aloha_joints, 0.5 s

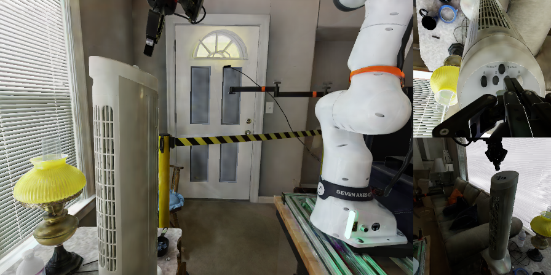R joints 4 -15 -4 -109 4 111 -17, 544 12 774, 29 8 -95, -26 97 0, 0. Camera 340 565 634, 8 -98 -16, -100 -9 0
[0.063, -0.264, -0.071, -1.909, 0.072, 1.929, -0.293, 0.00]

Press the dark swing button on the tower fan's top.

[0.062, -0.256, -0.072, -1.894, 0.072, 1.918, -0.301, 0.00]
